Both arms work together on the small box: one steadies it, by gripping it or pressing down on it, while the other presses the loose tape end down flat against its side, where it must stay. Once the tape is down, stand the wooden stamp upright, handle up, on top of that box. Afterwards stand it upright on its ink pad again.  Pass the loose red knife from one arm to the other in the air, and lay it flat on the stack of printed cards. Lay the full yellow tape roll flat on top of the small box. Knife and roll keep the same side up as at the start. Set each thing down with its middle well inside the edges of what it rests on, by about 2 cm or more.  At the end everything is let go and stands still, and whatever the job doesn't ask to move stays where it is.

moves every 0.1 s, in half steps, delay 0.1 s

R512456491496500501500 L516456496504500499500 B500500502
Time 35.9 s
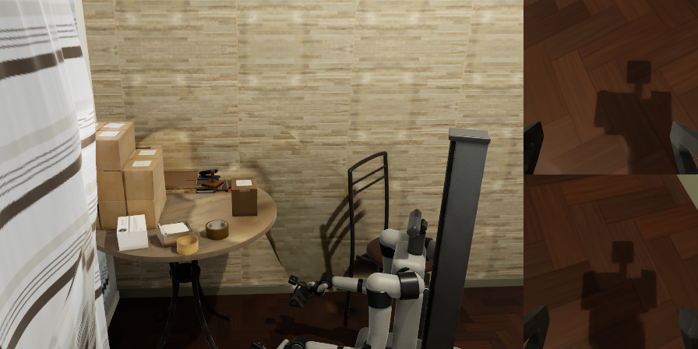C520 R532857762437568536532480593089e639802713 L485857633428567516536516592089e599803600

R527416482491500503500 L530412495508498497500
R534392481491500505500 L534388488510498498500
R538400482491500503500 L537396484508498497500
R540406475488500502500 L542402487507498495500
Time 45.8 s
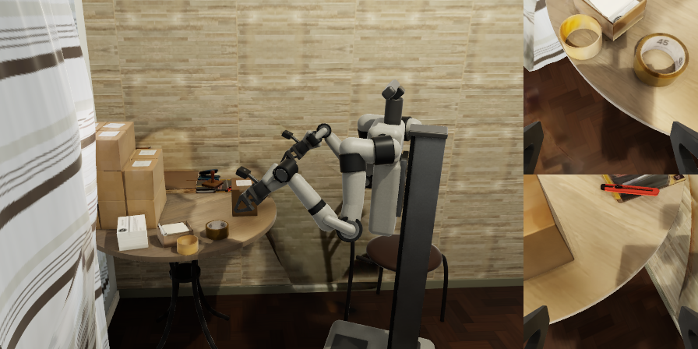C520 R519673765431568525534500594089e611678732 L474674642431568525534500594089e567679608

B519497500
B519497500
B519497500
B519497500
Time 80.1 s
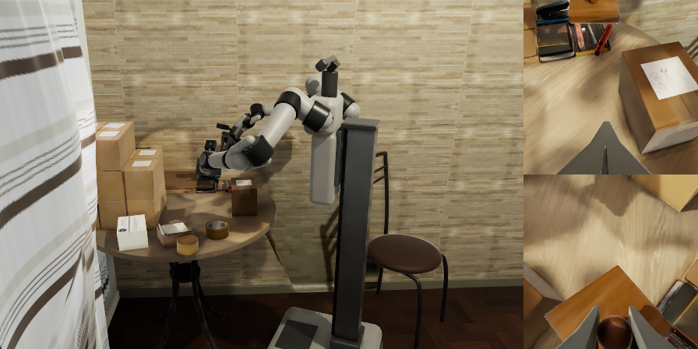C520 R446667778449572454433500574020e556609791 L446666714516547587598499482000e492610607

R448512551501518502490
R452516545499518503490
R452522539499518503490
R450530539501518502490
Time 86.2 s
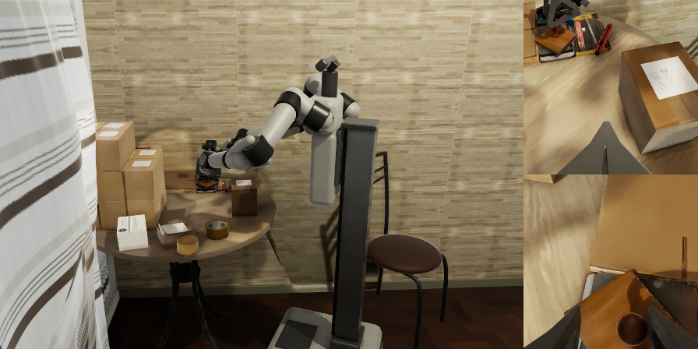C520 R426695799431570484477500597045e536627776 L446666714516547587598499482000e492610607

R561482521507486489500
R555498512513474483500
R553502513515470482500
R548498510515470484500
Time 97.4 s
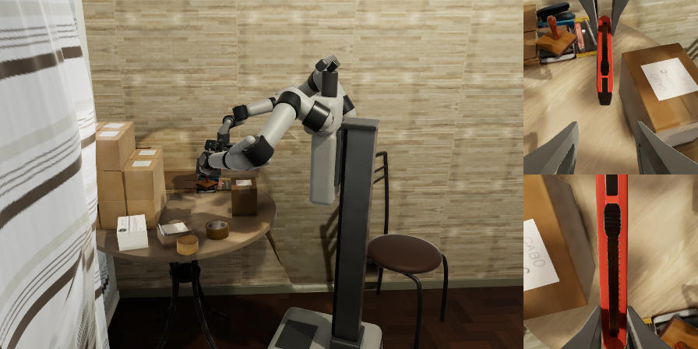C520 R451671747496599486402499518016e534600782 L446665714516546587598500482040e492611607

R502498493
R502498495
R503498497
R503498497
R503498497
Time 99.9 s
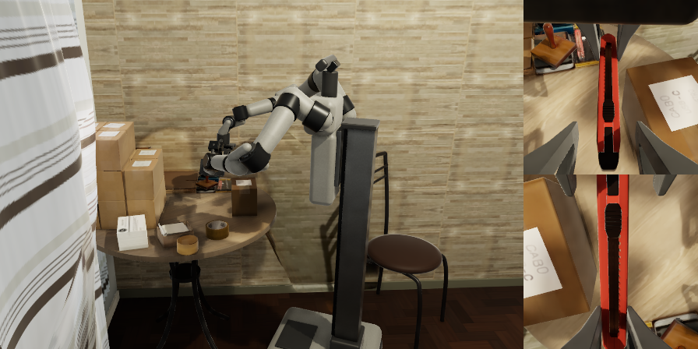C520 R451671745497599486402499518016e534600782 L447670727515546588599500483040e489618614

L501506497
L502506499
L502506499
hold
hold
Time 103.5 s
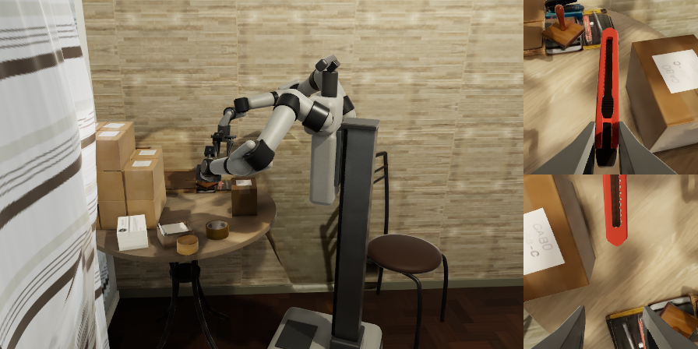C520 R452663752495598483402499520039e539595785 L443672711508546589600500491016e493613607

R516500522491508503500 L479498452500484500490
R518502527485512505500 L476494445502480499490
R524506538483516506500 L472498427500476500490
R520510531491514503500 L477502447498482501490
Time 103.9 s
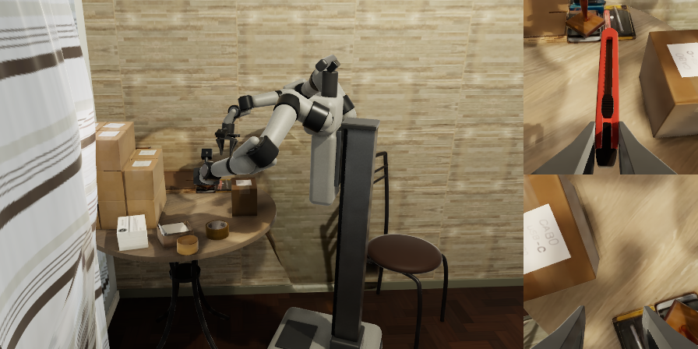C520 R455662757490596475404497528039e545595788 L439672700497546589600499504016e496609602

R520508525489512504500 L478500451500484500490
R519502523486512507500 L477494447502480499490
R526504535484516508500 L470496428500476500490
R522508532491514503500 L477500447498484501490
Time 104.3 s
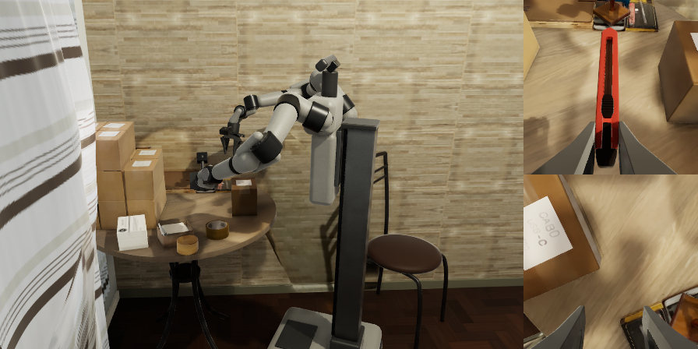C520 R459663763484593468407496536039e552595791 L434672689486546588599499516016e499604598

R520508527489512504500 L477500453500484500490
R520502525484514508500 L466498446503478501490
R526504537483516506500 L461502433500474500490
R530510549485520505500 L452508430498472501490
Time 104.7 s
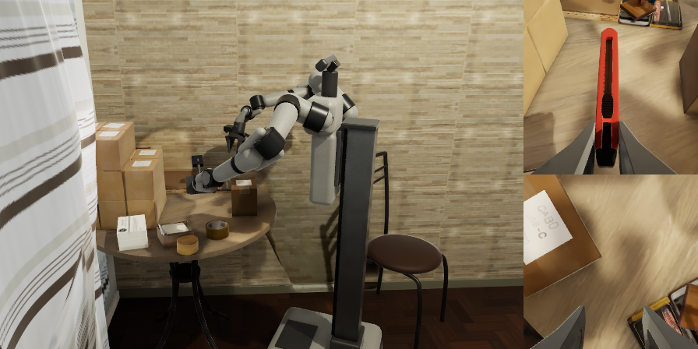C520 R462664767478590462410496543039e559594792 L430672681477546586596499527016e501601596

R527508546483520506500 L449506440500474500490
R526508544485518505500 L452506449500476500490
R527506546485518505500 L446508458500476500490
R527506546484520508500 L439512460501474502490
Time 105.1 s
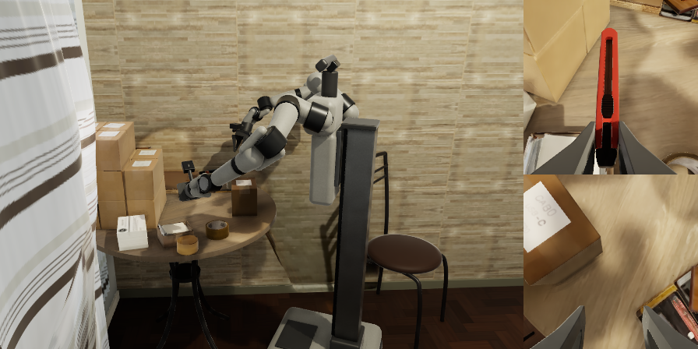C520 R467665775470584455415498553039e566592793 L421674670462547580590500543016e501601596

R526508548486520507500 L441512466503474501490
R518506532492512503500 L443516478502476499490
R506502511 L436520481501476497490
R498496501 L430516483502476499490e488552519
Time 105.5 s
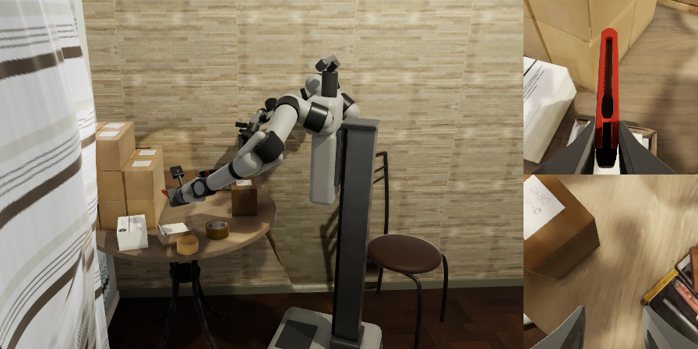C520 R472666782463579452421500561039e571589794 L407678662448547571581500559016e500607598

R496496499 L431518491503476501490e487556524
R496496499 L433524492502476499490
R496496499 L437534495501478497490
L454514502500486500490
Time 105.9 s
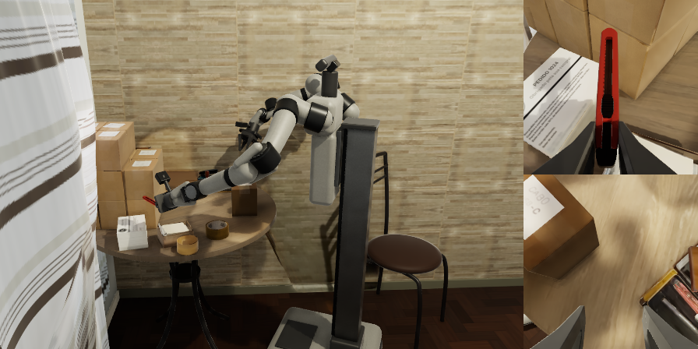C520 R471666782463579452421500561039e571589794 L395682659438547563571499571016e497615603

L446500503501484504490
L435508496501480502490
L429516492501478502490
L455510505501486502490
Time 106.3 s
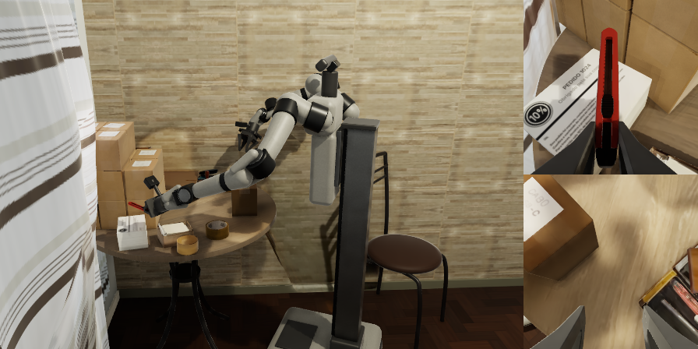C520 R471666782462579452421500561039e571589794 L382686657429547553560500580016e492623611

L469514509501492502490
L475522502500494500490
L478526497
L488512509503498501490
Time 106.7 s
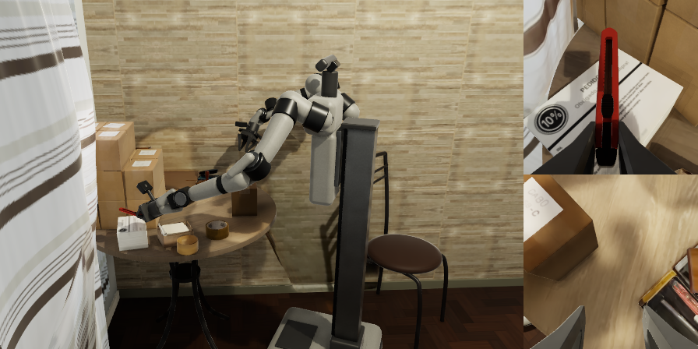C520 R471666782462579452421500561039e571589794 L377691656427547549555500583016e489627618

L493506511
L495506504
L498514501
L499514503
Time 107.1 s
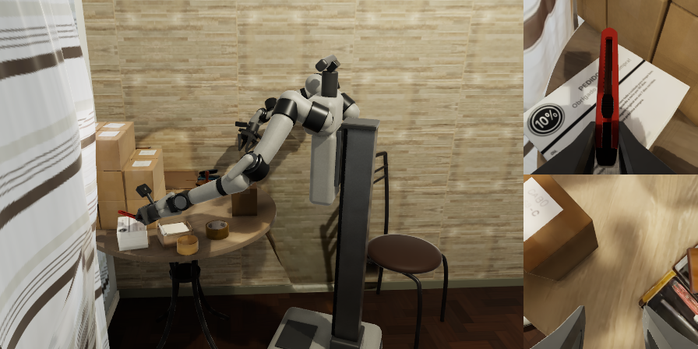C520 R471666782462579452421500561039e571589794 L376694657426546548554500584016e488629622

L498512505
L499512504
L499510503
L499502503
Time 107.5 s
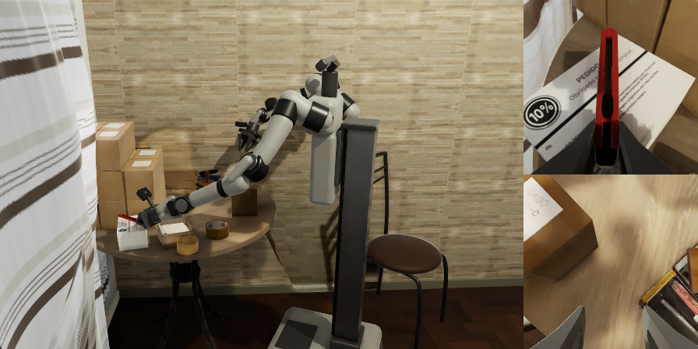C520 R471666782462579452421500561039e571589794 L376697657426546548554499584016e488630625

hold
L498496501
hold
L499496503
L497496503
L498496501
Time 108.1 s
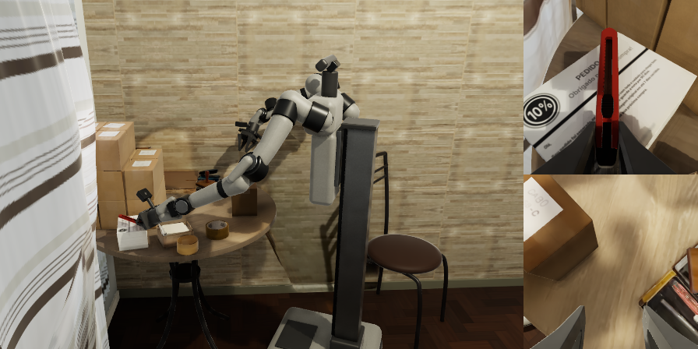C520 R471666782462579452421500561039e571589794 L376698657426546549555500584016e488631626

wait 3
L500502500
L500506500
L500508500
L501510502
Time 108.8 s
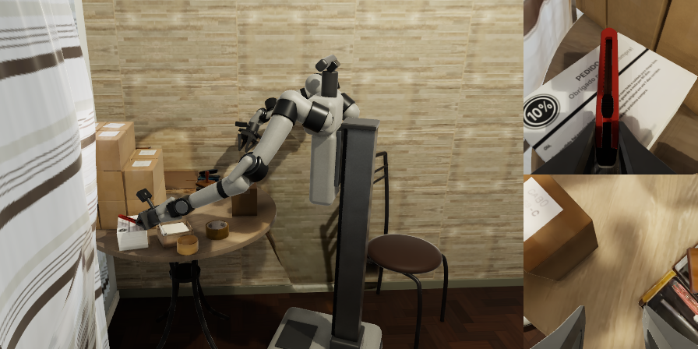C520 R471666782462579452421500561039e571589794 L376699657426546549554499584016e487631627

L499508503
L499508503
L499506503
L499506503
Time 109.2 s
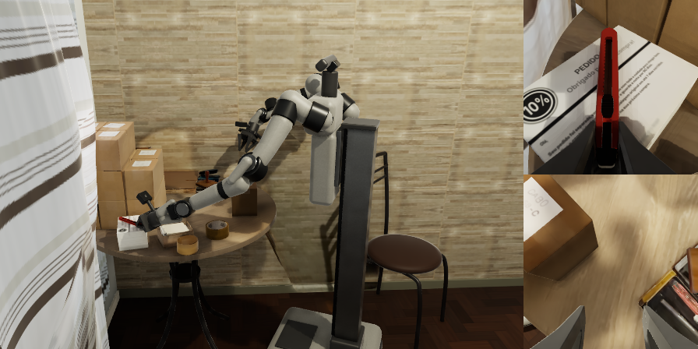C520 R471666782462579452421500561039e571589794 L376700657426546549554499584016e487632629

L500508500
L503512501
L500500500
L500500500
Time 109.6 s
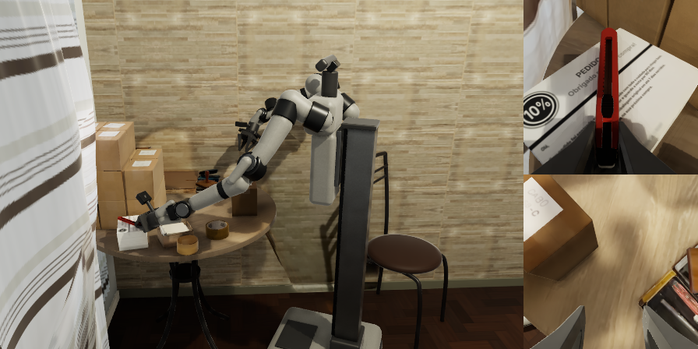C520 R471666782462579452421500561039e571589794 L375700657425545549555500584016e486632630

hold
hold
hold
L501502497500500500526
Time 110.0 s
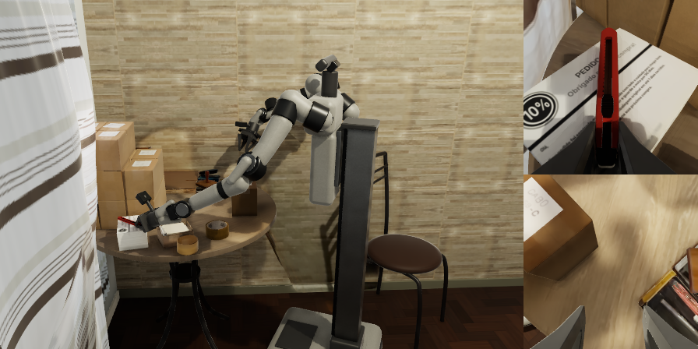C520 R471666782462579452421500561039e571589794 L375700657425545549555500584016e486632630

L501502497500500500526
L502502499500500500521
hold
hold
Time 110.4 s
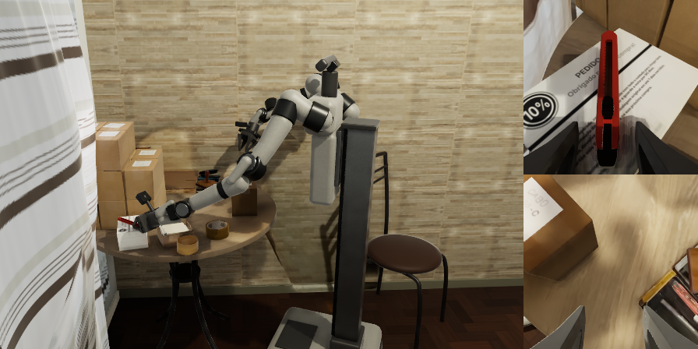C520 R471666782462579452421500561039e571589794 L375700657425545549555500584039e487632629

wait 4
L509486495
L516474490
L527462475
L534458460
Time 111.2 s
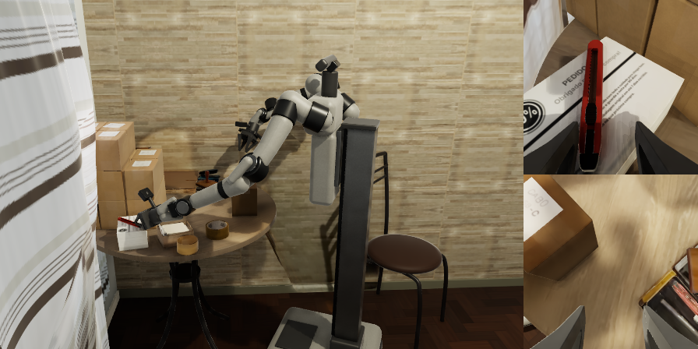C520 R471666782462579452421500561039e571589794 L377696659426544551556499583039e489630624

L551452452
L562448448
L542472457495498498500
L515496471495496498500
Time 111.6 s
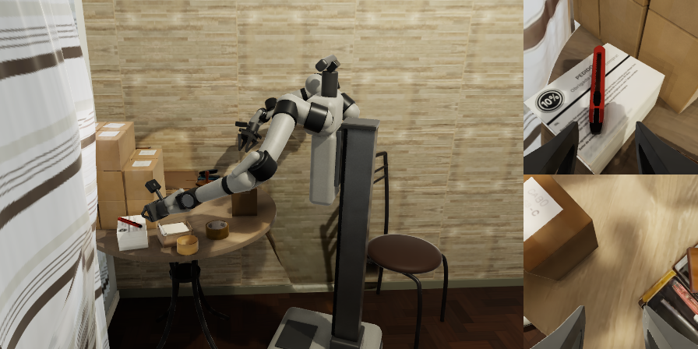C520 R471666782462579452421500561039e571589794 L387685650426545549556501583039e495622608

L502504495
L503504503
L503502503
L503502503
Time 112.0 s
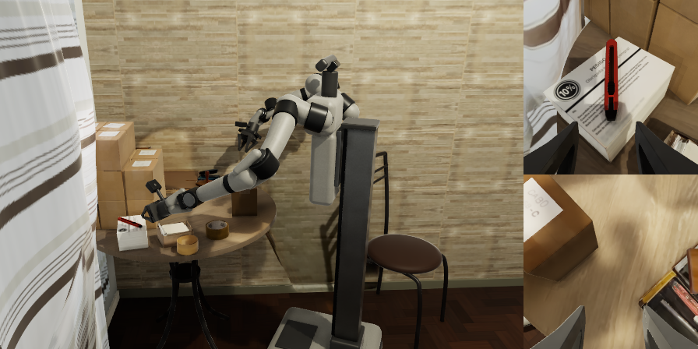C520 R471666782462579452421500561039e571589794 L387686649425545548555501584039e496621605

hold
hold
hold
L527500516492512494500
L554500532483522487500
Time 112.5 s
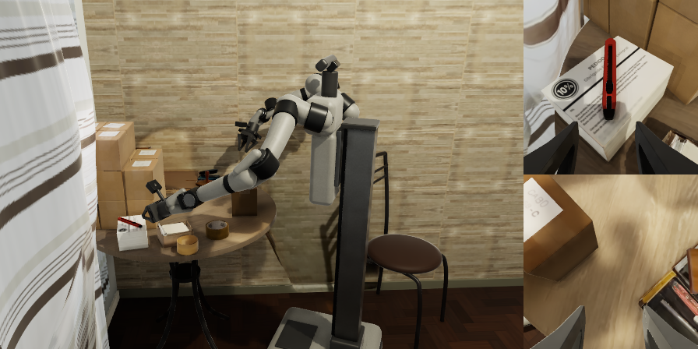C520 R471666782462579452421500561039e571589794 L389687651427547550556500583039e496619605

L539496520487518492500
L527482510486516497500
L543486519480522492500
L537488521485518493500
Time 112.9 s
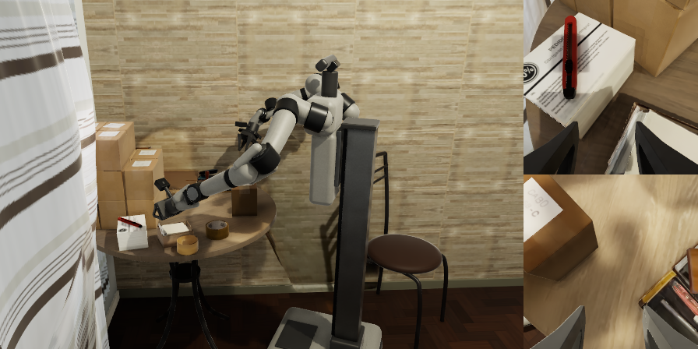C520 R471666782462579452421500561039e571589794 L400688656439559553567504574039e497614602

L535488519485518495500
L549492525481524490500
L537492521487518494500
L531486521488518496500
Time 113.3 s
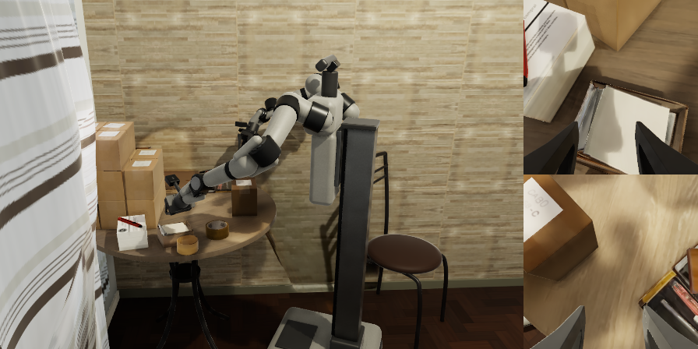C520 R471666782462579452421500561039e571589794 L409688663450567555577504564039e497608600

L546492522480524492500
L537490521487518492500
L533486522487518494500
L547492525481524490500
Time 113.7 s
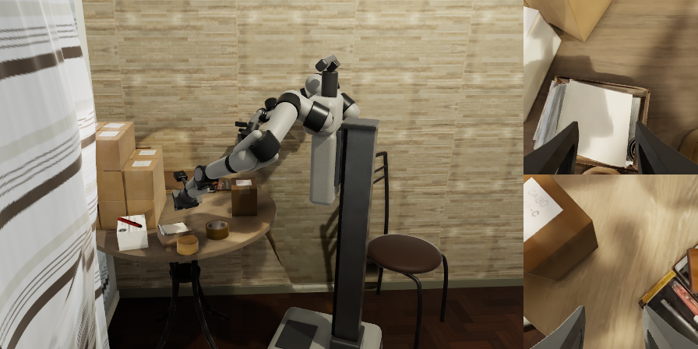C520 R471666782462579452421500561039e571589794 L417687666460575552584506554039e497604600

L538492523487518494500
L531490521487518494500
L547498524481524490500
L536496523489518493500
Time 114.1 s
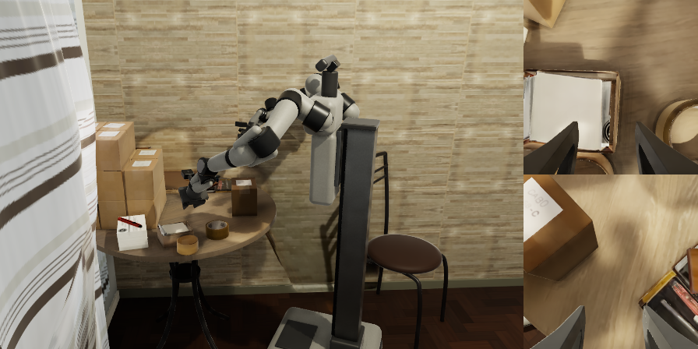C520 R471666782462579452421500561039e571589794 L427688669474584547591505541039e496601600

L528500524492516494500
L530512513485518495500
L534516513485518493500
L526510518492516494500
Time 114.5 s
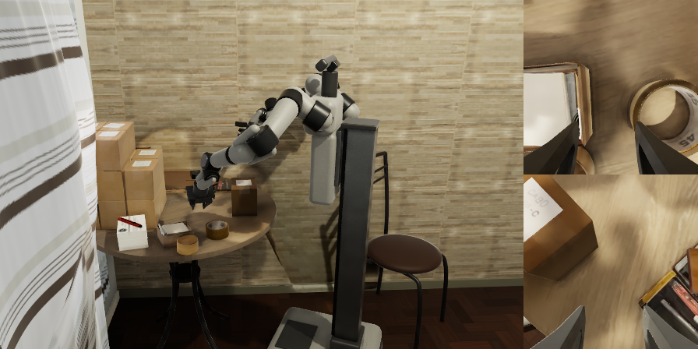C520 R471666782462579452421500561039e571589794 L433690672482588543595503532039e495601602

L515508512494512496500
L512510504492510496500
L510508503493508498500
L507506502495506498500
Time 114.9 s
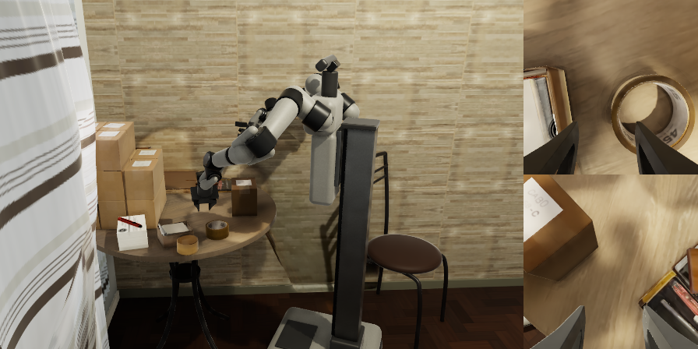C520 R471666782462579452421500561039e571589794 L438693675489591540597501524039e494602603

L504506501495506498500
L504508501495506498500
L507508502495506498500
L504504499496506499500
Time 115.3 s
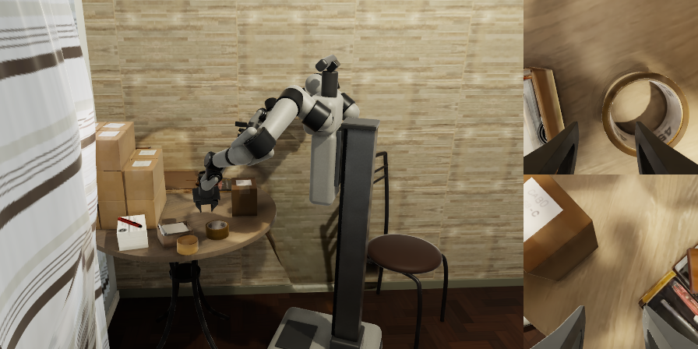C520 R471666782462579452421500561039e571589794 L440695676493592538598499521039e494603604

hold
L494496496
L495496498
L495496498
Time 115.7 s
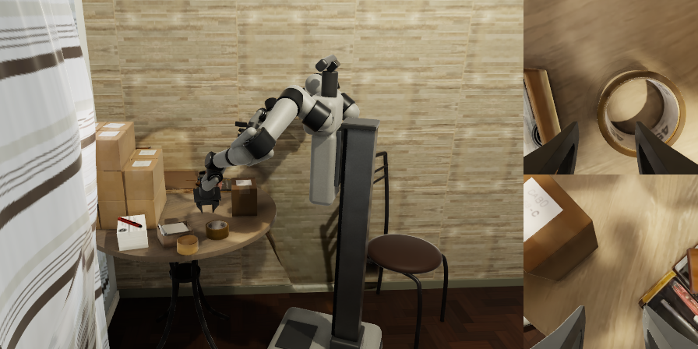C520 R471666782462579452421500561039e571589794 L440695676493593537598499519039e493603605

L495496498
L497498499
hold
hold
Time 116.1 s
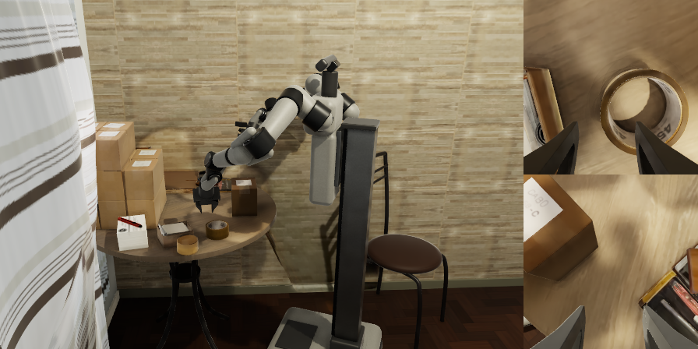C520 R471666782462579452421500561039e571589794 L440695676493593537598500519039e493605605

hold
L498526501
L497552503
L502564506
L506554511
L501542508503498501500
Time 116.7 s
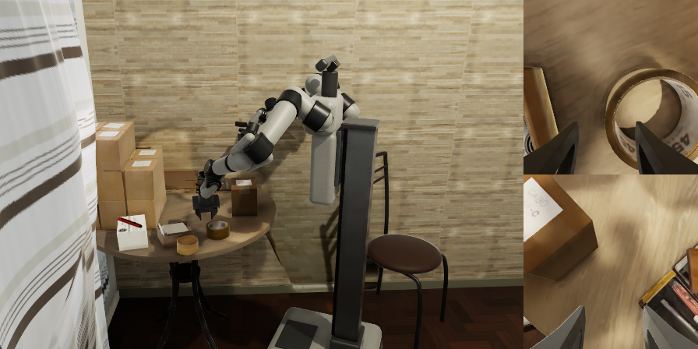C520 R471666782462579452421500561039e571589794 L439705676494593536598500519039e492609607

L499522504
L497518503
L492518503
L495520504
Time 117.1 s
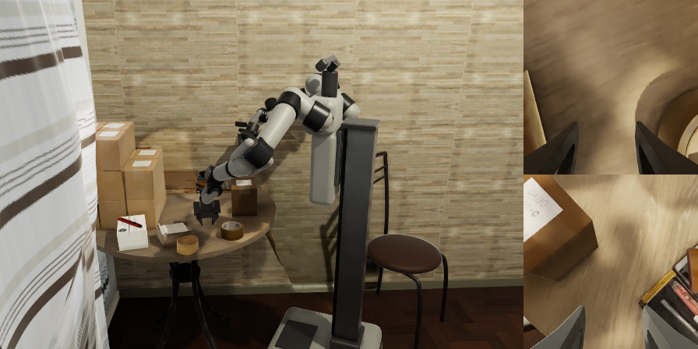C520 R471666782462579452421500561039e571589794 L439710676493593536598500519039e492613609

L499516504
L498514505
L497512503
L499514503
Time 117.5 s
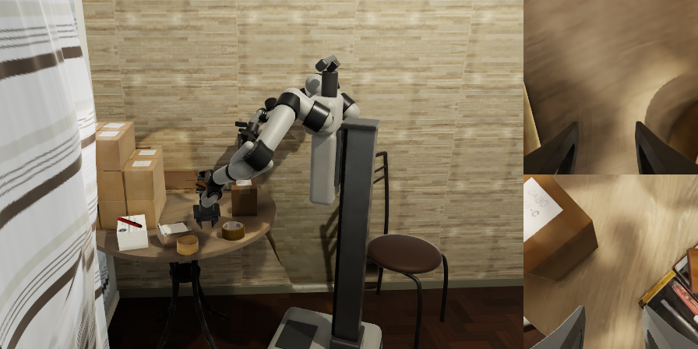C520 R471666782462579452421500561039e571589794 L439713677493593536598500519039e492616610

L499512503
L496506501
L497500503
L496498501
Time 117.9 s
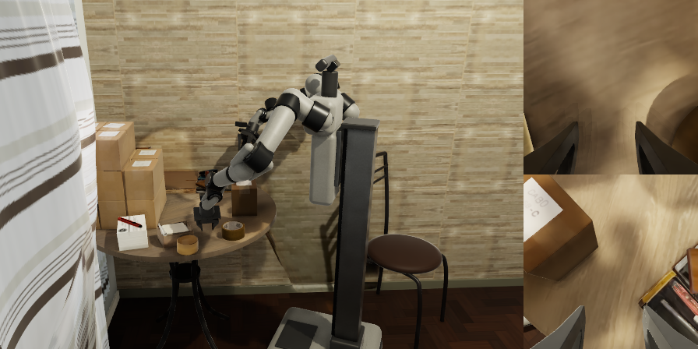C520 R471666782462579452421500561039e571589794 L440715677493593536598499519039e492617610

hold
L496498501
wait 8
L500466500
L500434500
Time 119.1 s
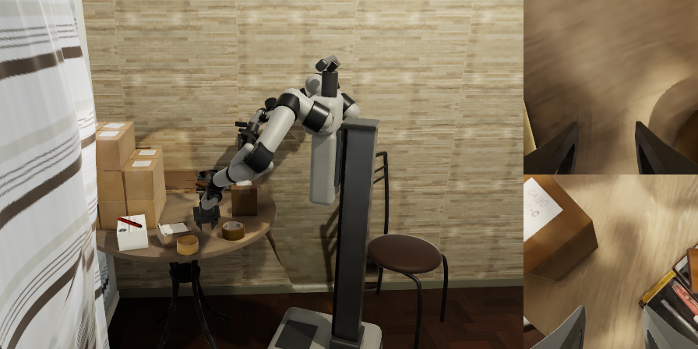C520 R471666782462579452421500561039e571589794 L439714677493593537598500519039e492615610

L506420498
L507428491
L534454488
L548474491
